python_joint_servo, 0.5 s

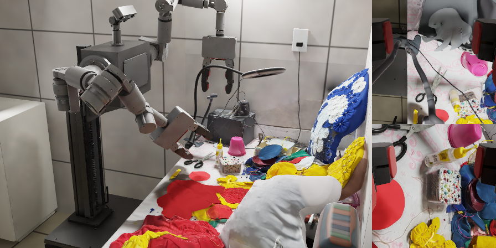R joints 2 59 127 110 -57 -17 -107, 388 17 133, 27 76 -60, 60 36 72, 106. L joints -79 108 -79 90 -21 83 -84, 354 436 289, -1 -3 -100, 100 3 -1, 106. Camera 939 -1679 890, -32 88 -34, 94 34 0
right.servo_j([0.028, 1.030, 2.224, 1.919, -0.987, -0.295, -1.873])
right.gripper.move(0.106)
left.servo_j([-1.373, 1.880, -1.382, 1.578, -0.368, 1.448, -1.464])
left.gripper.move(0.106)

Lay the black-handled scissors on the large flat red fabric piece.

right.servo_j([-0.116, 1.007, 2.229, 1.864, -1.169, -0.415, -1.528])
